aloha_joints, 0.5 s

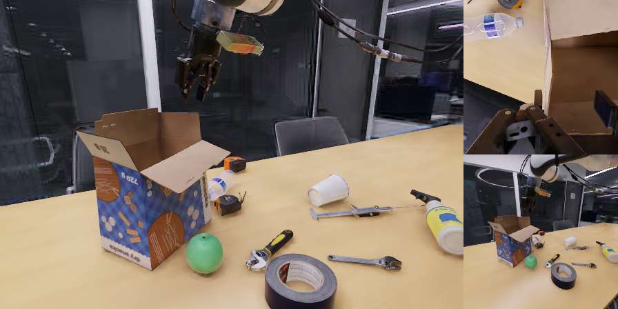R joints -22 38 62 -70 -34 113 -1, 736 254 348, 31 21 -93, -57 82 -1, 60. Camera 62 437 408, 88 -37 -29, -40 -92 -2
[-0.385, 0.664, 1.074, -1.226, -0.592, 1.968, -0.018, 0.68]

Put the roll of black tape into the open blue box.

[-0.247, 0.772, 0.999, -1.014, -0.648, 1.897, 0.000, 0.67]
